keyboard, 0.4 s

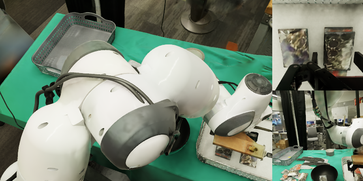R 314 912 397, 6 100 -2, -93 7 37, 65. Camera 961, 0 83 56, 100 0 0

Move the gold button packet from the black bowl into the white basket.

> a4 r33 w1 e1 z16
